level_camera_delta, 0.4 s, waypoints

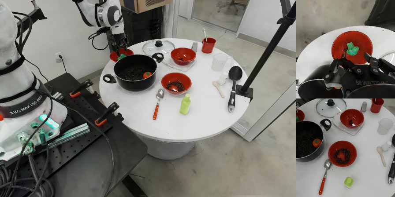R -196 547 895, 1 100 1, 52 -2 85, 72. Camera 614, -3 75 66, 100 4 0

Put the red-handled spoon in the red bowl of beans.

R540404404498448501491
